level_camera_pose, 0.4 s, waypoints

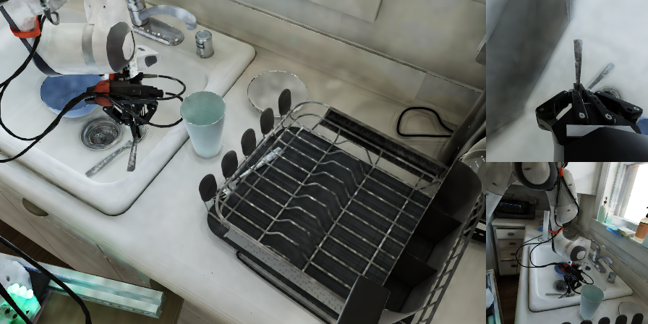R -264 846 661, 3 97 -25, -100 4 1, 9. Camera 756, 0 83 56, 100 0 0
R434712415503597475400504501009

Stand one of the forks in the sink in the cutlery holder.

R432709413500597474400500501000
